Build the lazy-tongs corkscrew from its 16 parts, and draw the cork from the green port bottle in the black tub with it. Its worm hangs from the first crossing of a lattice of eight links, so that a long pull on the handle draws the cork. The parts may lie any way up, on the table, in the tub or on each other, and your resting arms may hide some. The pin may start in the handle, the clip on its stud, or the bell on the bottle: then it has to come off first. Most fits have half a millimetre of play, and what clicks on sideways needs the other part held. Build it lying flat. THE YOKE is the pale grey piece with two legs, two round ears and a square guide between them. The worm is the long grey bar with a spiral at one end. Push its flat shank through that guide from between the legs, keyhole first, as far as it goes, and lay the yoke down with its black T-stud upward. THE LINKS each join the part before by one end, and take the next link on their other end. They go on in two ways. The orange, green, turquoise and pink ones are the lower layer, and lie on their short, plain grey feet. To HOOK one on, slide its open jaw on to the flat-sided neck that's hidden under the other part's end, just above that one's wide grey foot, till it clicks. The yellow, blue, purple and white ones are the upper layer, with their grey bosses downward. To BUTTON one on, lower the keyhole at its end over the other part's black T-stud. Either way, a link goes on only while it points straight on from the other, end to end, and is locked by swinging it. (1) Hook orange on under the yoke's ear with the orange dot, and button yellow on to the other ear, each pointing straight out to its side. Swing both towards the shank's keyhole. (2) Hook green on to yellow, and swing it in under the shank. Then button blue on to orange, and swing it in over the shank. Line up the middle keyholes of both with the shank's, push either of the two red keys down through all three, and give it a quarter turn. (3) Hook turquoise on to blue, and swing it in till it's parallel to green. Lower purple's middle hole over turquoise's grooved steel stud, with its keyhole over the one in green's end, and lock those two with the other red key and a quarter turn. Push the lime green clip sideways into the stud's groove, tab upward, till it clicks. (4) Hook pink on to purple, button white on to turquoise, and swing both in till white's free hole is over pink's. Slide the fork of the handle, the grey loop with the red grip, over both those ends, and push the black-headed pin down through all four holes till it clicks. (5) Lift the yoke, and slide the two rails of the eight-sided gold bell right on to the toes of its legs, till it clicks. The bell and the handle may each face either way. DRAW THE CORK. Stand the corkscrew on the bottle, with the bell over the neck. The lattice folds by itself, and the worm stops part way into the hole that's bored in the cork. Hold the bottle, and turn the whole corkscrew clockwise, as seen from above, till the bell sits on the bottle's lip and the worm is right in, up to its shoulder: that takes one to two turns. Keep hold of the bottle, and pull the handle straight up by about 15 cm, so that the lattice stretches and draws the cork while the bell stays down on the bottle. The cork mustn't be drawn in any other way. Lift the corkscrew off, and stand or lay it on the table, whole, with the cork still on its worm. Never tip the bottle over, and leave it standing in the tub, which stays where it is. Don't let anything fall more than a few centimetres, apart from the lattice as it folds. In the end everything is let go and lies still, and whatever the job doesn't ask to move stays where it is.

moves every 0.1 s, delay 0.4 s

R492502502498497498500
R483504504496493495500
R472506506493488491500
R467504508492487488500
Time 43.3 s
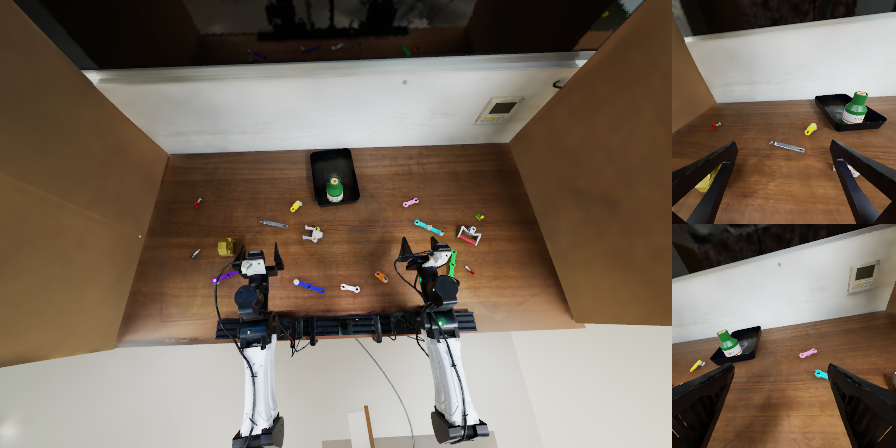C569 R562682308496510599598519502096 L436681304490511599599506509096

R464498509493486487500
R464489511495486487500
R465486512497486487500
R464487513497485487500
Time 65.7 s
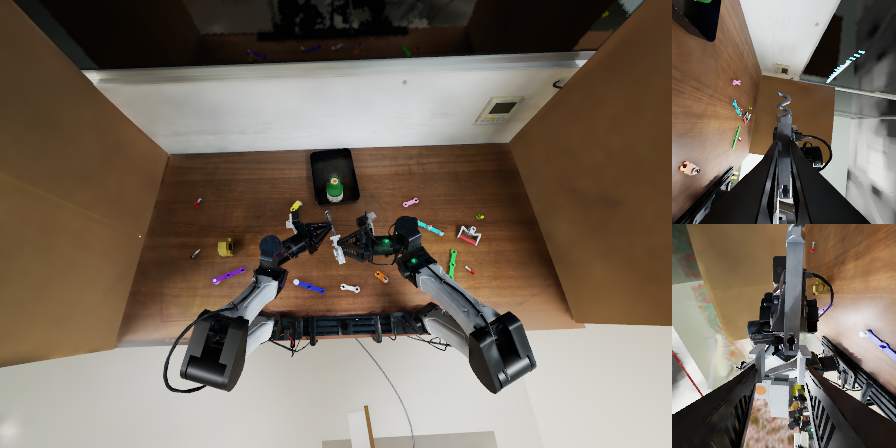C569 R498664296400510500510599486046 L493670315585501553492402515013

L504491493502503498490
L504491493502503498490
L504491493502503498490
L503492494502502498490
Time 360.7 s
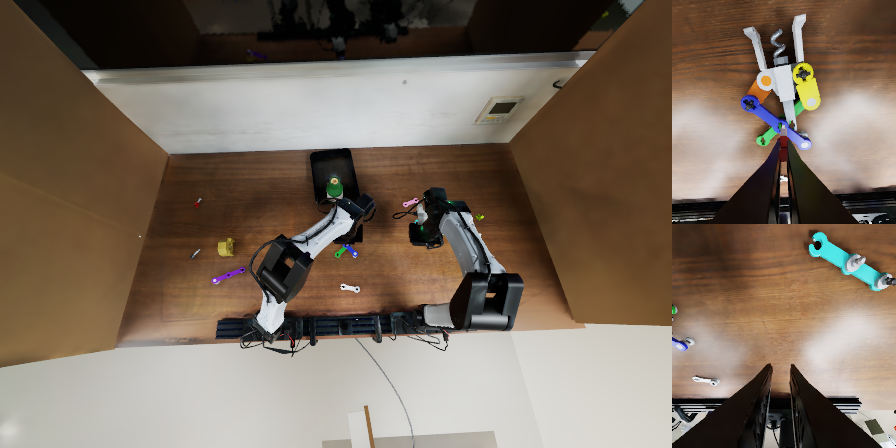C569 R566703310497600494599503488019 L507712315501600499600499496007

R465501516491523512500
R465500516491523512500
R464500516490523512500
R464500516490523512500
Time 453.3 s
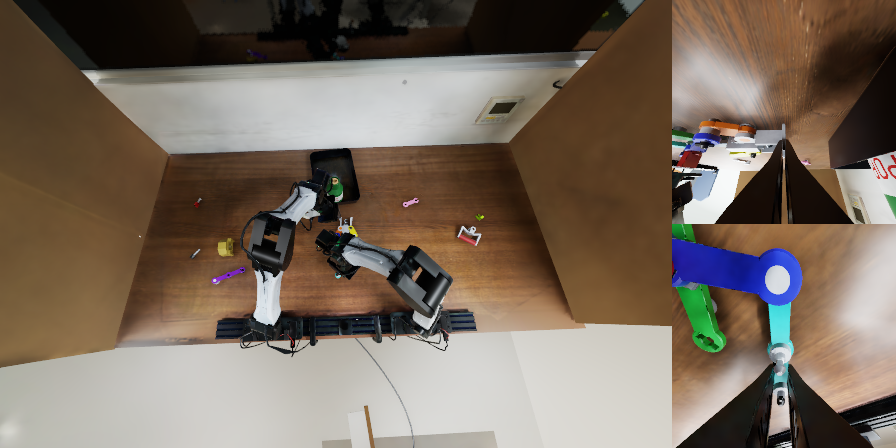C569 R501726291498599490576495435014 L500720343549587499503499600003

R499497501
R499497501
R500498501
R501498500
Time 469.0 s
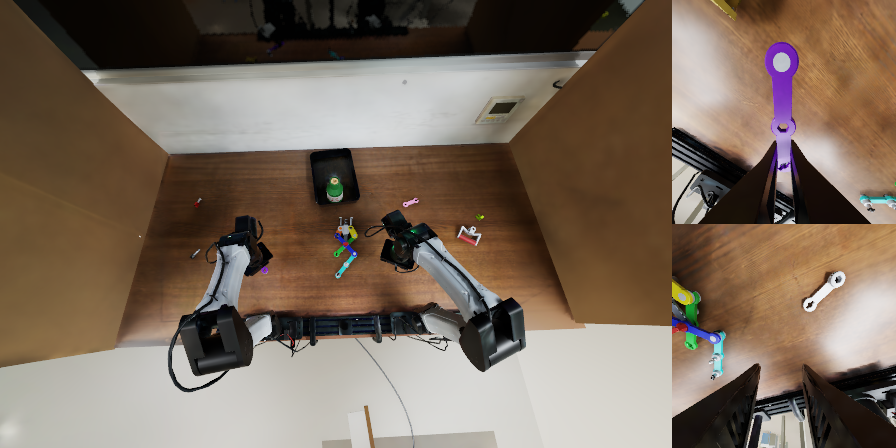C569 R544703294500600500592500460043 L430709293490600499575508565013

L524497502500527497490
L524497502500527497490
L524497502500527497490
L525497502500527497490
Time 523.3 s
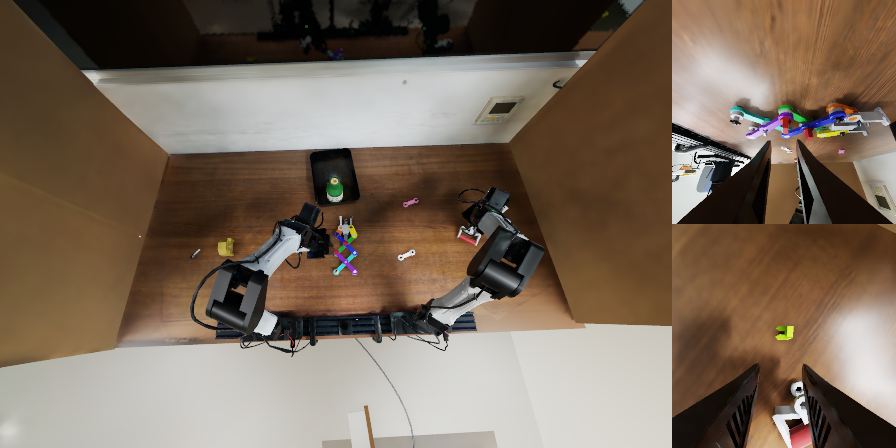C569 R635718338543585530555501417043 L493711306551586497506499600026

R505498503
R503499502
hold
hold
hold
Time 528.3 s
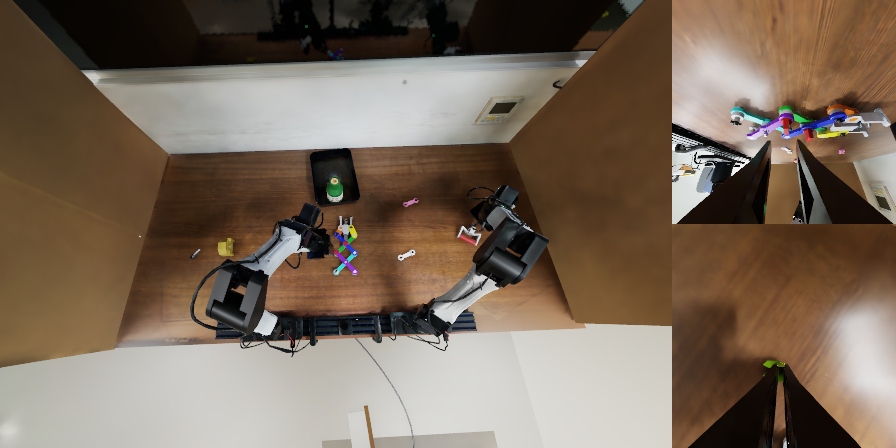C569 R646724342542586528554501416007 L492711306551586497506500600026

hold
R500493499
R500485499
R500471499
R501455501
R503445505503499498494
R508435512507499496494
R500442513509494494494
R490454511509488495494
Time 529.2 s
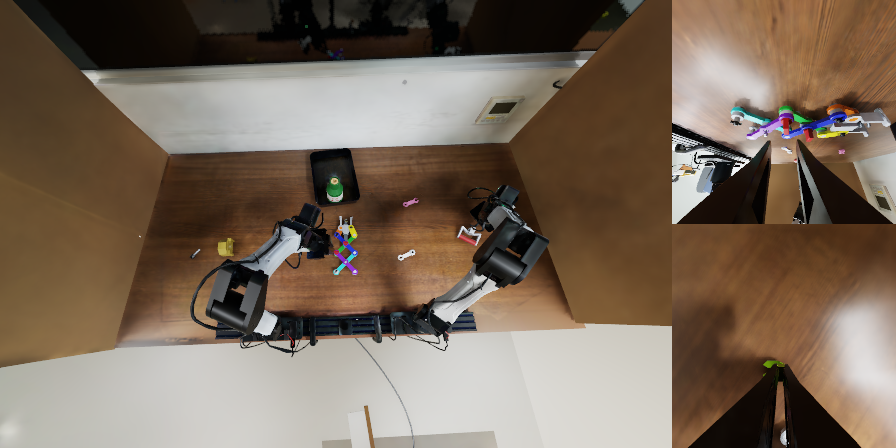C569 R644724340539589523553499415007 L492711306551586497506500600026

R476469503506480496494
R464482497504474498494
R457487496503470499494
R455486498504468499494
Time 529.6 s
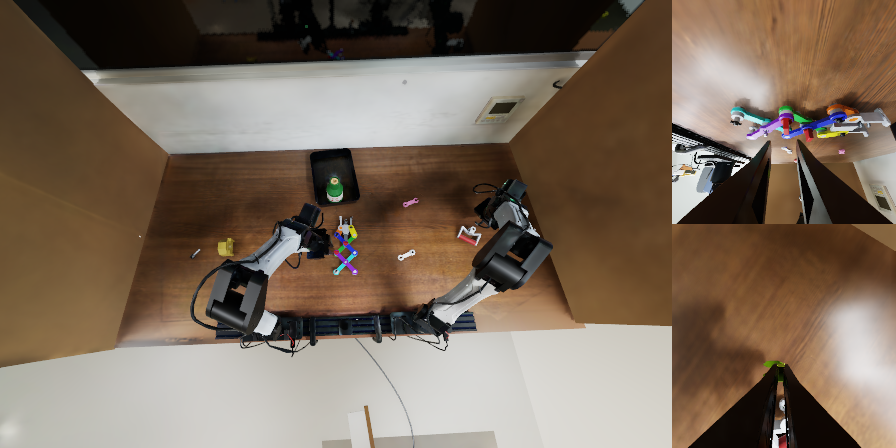C569 R644714340539589523554498416007 L492711306551586497506500600026

R455484499504467499494
R455484499504467499494
R455485499505466499494
R455485499505466498494
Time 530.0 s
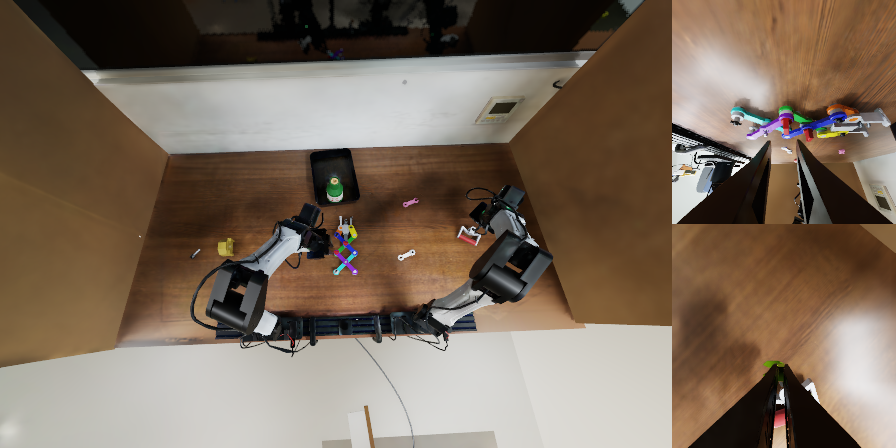C569 R635713336535588531569499427007 L492711306551586497506500600026

R454486499506466498494
R454486499506466499494
R454487498506466499494
R453487497506466499494
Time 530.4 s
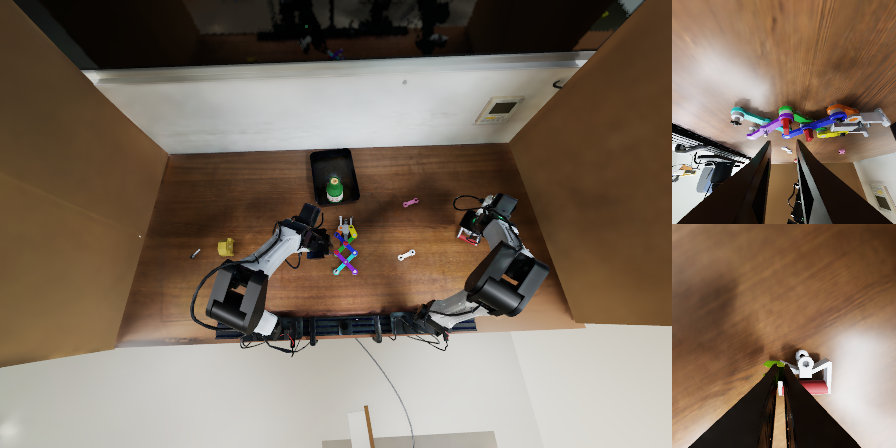C569 R623713332524589539586499449007 L492711306551586497506500600026

R452488495505466499494
R451489494505466500494
R452490493505466500494
R452491493505466501494
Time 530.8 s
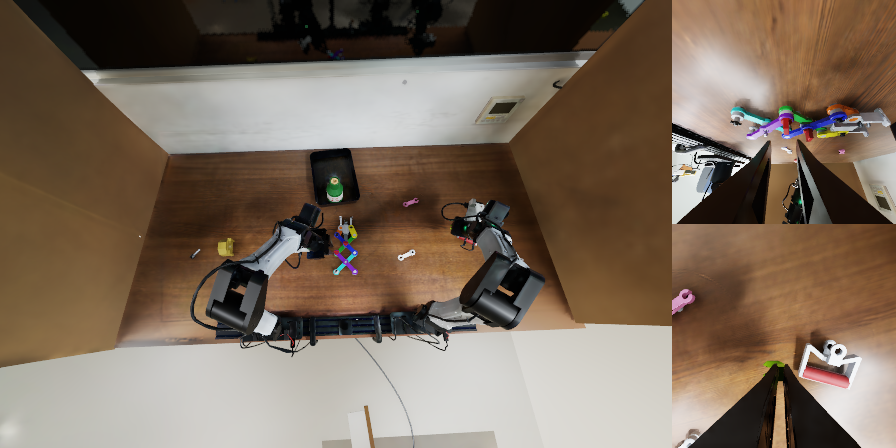C569 R611713329512589545597500475007 L492711306551586497506500600026

R451491492505466501494
R451490492506467501494
R451490491506467501494
R452490491506467501494
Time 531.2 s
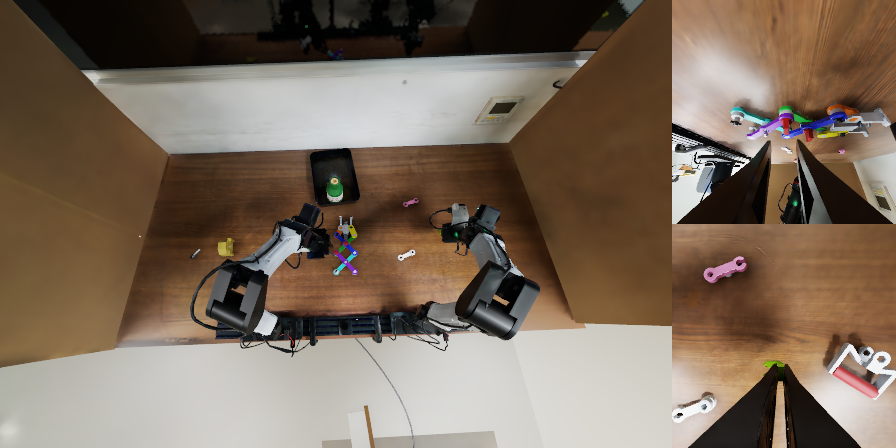C569 R598713325498589546600501504007 L492711306551586497506500600026

R453491491506467501494
R453491490506468502494
R453491489506468502494
R452491488506468502494
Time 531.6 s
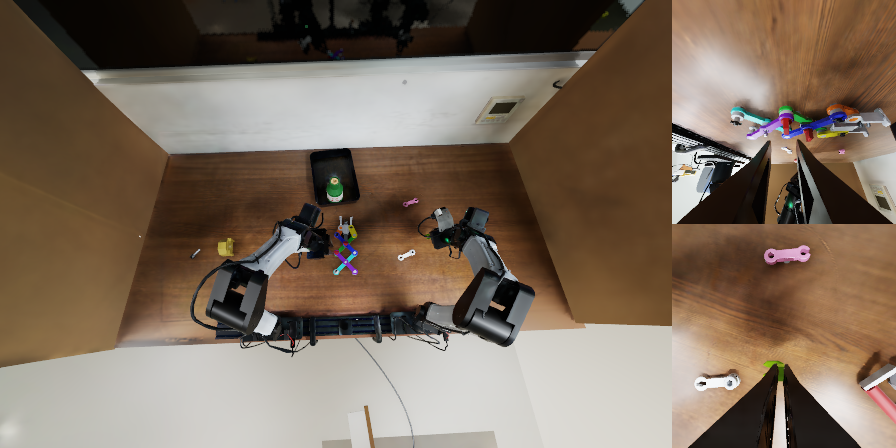C569 R585714321484589542595502532007 L492711306551586497506500600026

R453492488506468503494
R453492488506469503494
R454492487506469504494
R454492486505469504494
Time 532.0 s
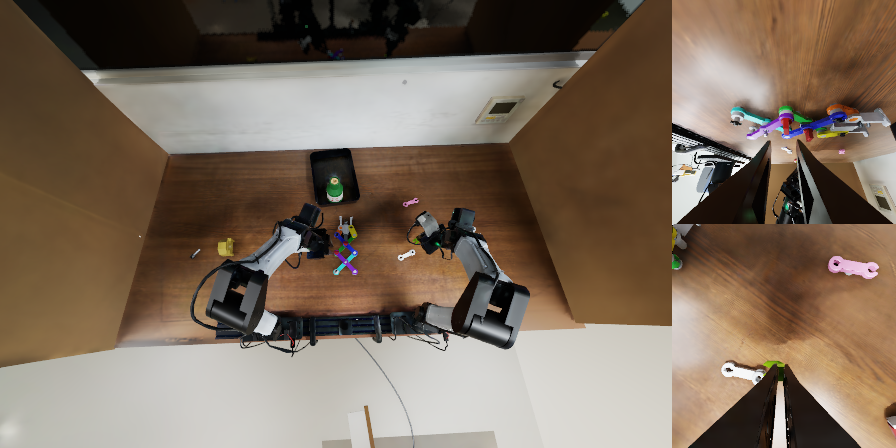C569 R572714317472589535581502558007 L492711306551586497506500600027

R454493486505470504494
R454493486505470504494
R454494486504470505494
R455494486503470505494
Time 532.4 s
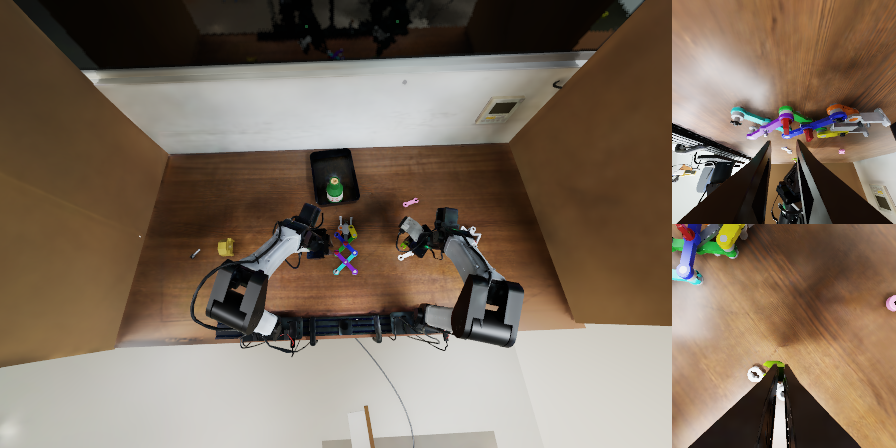C569 R559715313463589526561502579007 L492711306551586497506500600027

R455494487503470505494
R456492490504471505494
R468488498505479506494
R474494501504484506494
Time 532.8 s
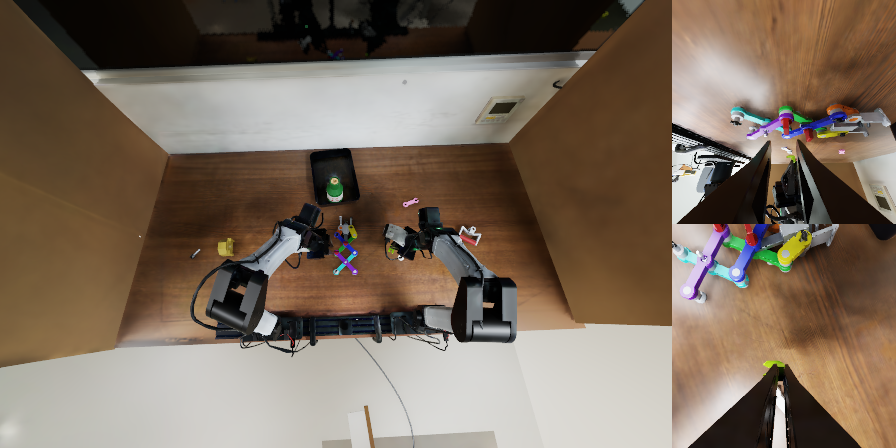C569 R547715309457589515536501593007 L492711306551586497506500600027

R477500502504486506494
R476503500503486506494
R479500502504488506494
R484500503504492506494
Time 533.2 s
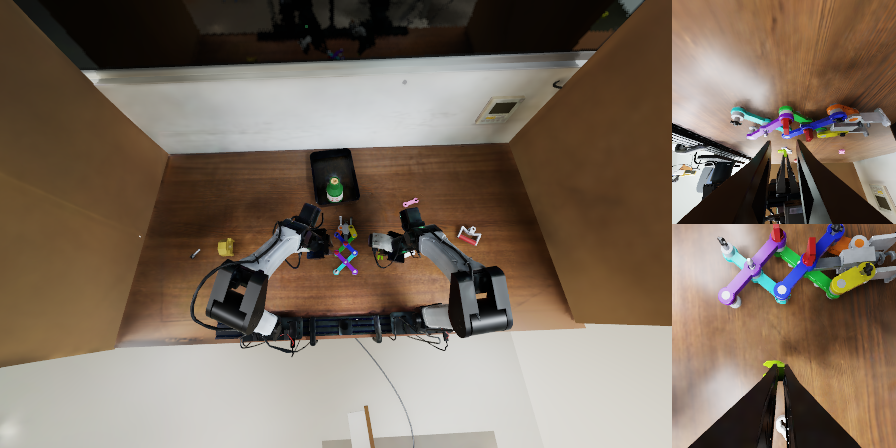C569 R537717304454589503512503599007 L492711306551586497506500600027

R487500504504494506494
R489501502503495506494
R490502499501495506494
R491503497500496505494
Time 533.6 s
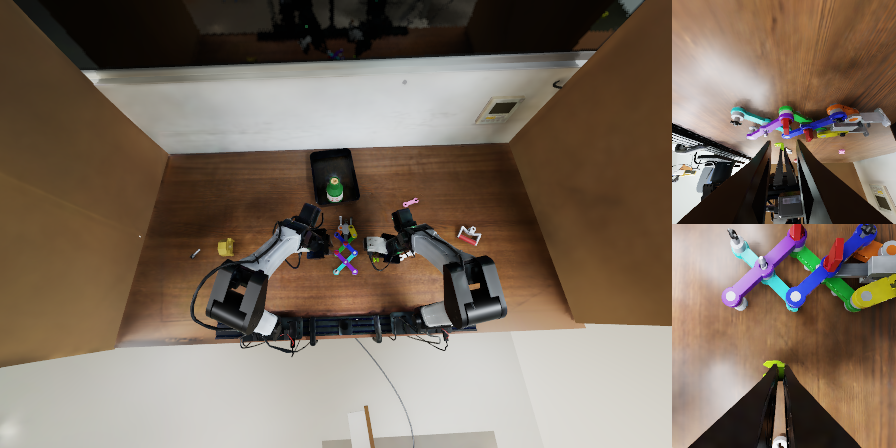C569 R533721303455589498502503600007 L492711306551586497506500600027

R491504496500496505494
R491503495501496505494
R491500495500496505494
R492500494500496504494
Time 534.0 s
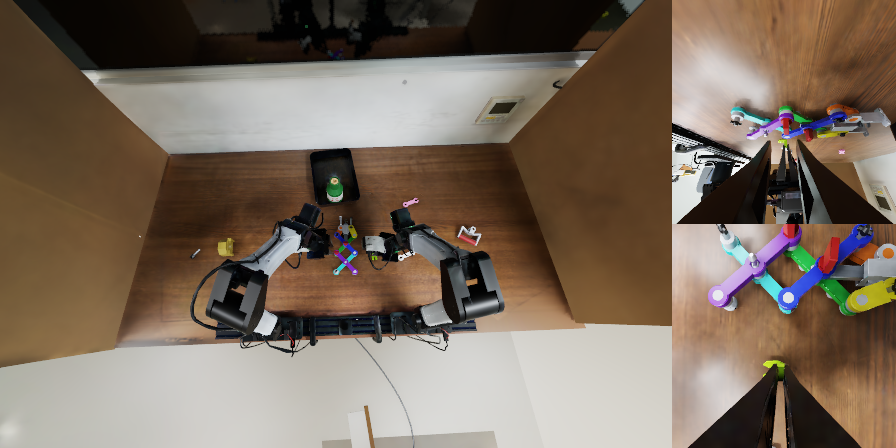C569 R532723305454589500501501600007 L492711306551586497506500600027

R493500494499496504494
R493500494499496504494
R493500494499496504494
R493500494500496504494
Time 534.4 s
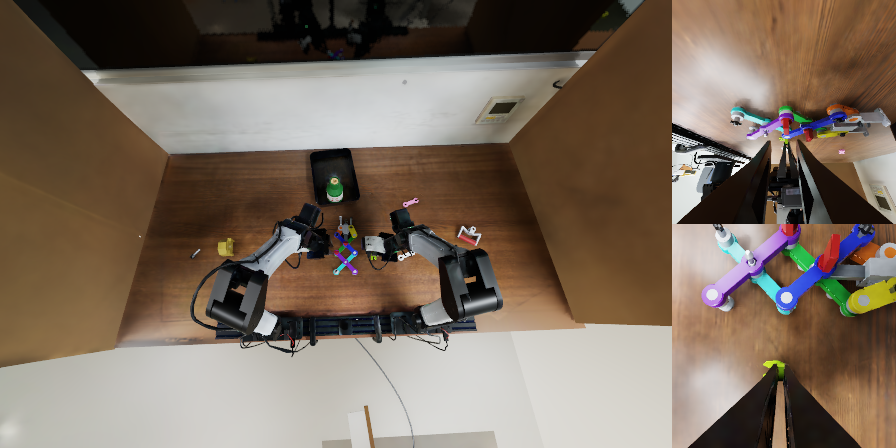C569 R532724305453588500501500600007 L492711306551586497506500600027

R494500494500497503494
R496500495499498502494
R498500496
hold
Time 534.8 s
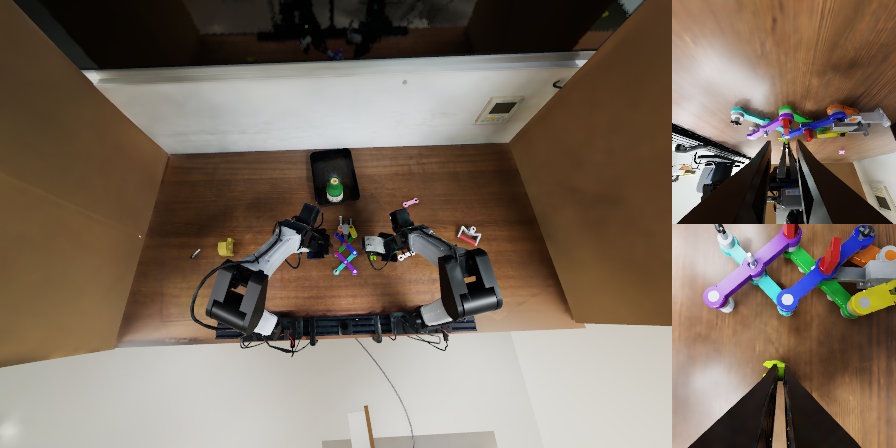C569 R531724305452588500500500600007 L492711306551586497506500600027

hold
R501500499500500500514
R501500499500500500510
R501500500500500500507
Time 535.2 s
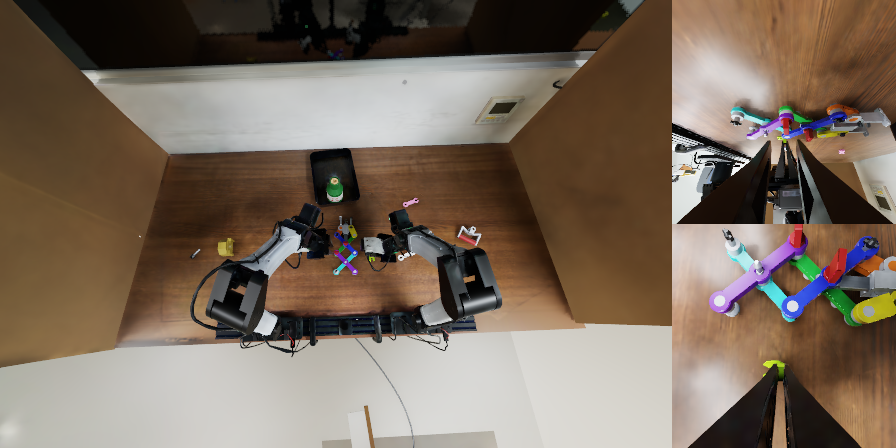C569 R530724304450587499498500600007 L492711306551586497506500600027

R500498503
R500497504
R500497504
R500497504
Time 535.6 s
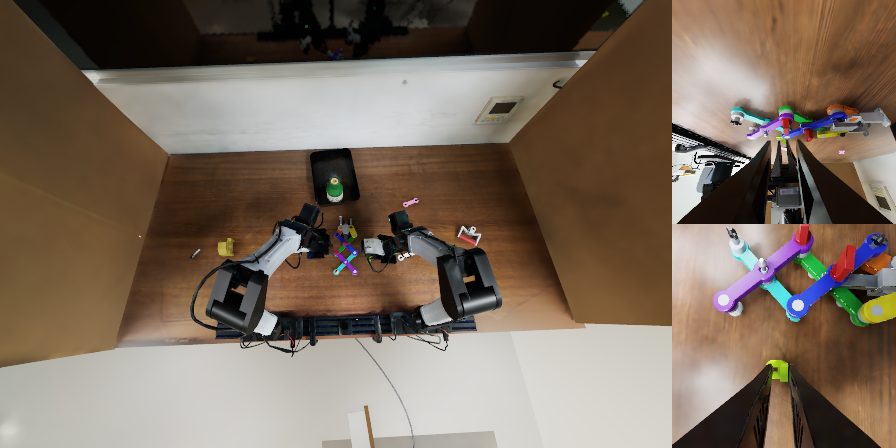C569 R530724303450586498497501600017 L492711306551586497506500600027

R500497504
R500498504
R500498504
R500498504
R500498503
R499498503
R499498503
R499498503
R500498503
R500498502
R500499501
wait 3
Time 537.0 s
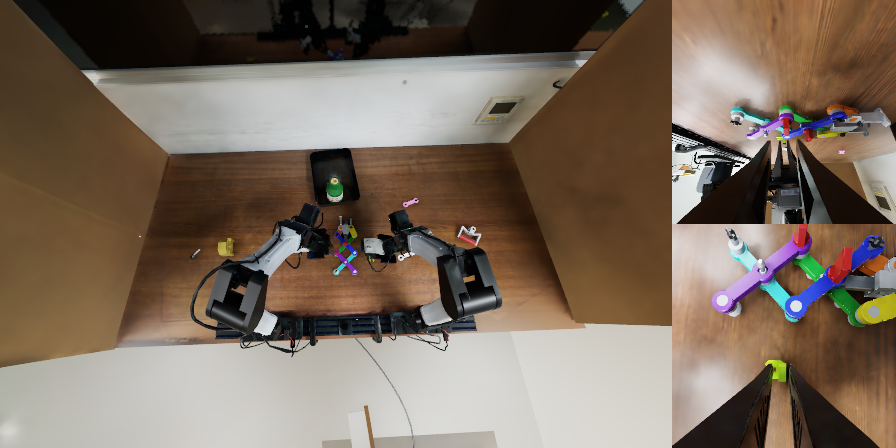C569 R530724303450586498497500600017 L492711306551586497506500600027

R504494500
R507489501
R512479502
R515471505503500500500
R510466505504500501500 L505498499501505502500
R504465506505499501500 L510495498502509503500
R507475504503504500500 L516490500505516504500
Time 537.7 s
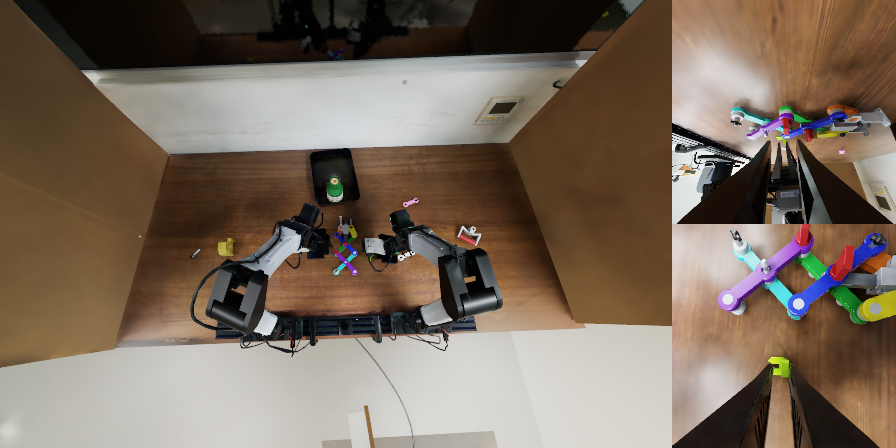C569 R531723303450587496497503600017 L492711306551586497506500600027

R512486504501510499500 L522486505508521505500
R520494503497517497500 L524486507509524506500
R525497501494522495500 L522489505509524507500
R529498499492525494500 L522490505509525507500
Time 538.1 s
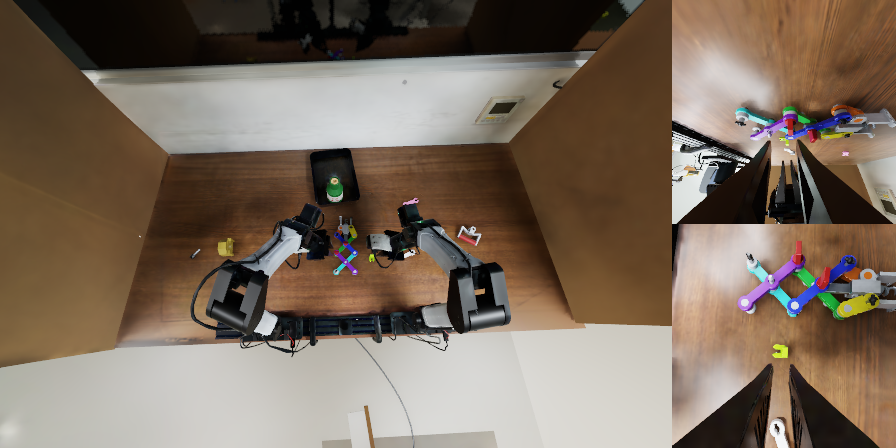C569 R534713303450587497498502600017 L493711305549587495509501600027

R530499498492526493500 L522490505509525507500
R530500497491527493500 L522491505509525507500
R531501497491528493500 L522492505510525507500
R531502496491528493500 L522494505510526507500
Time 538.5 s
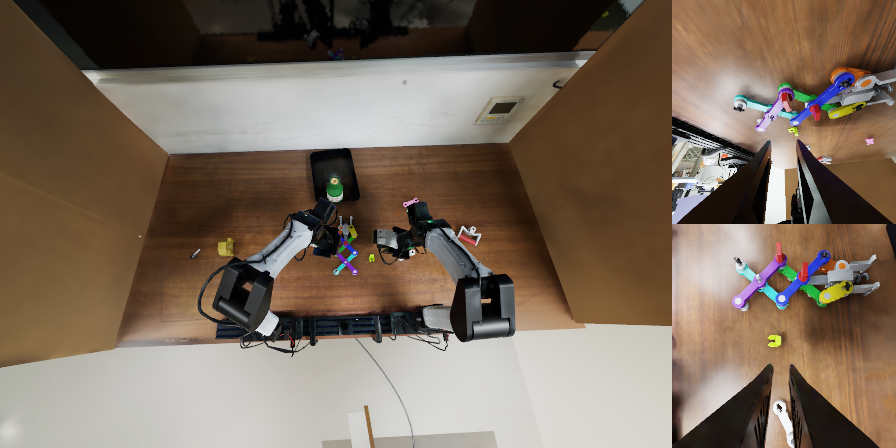C569 R540709305452587504513503599017 L500705305543590490532495595027

R531502496491528493500 L522496505509526508500
R531502495490528493500 L522500505509526508500
R531502496490528493500 L521502505509525508500
R531500498491528493500 L521505505509525508506
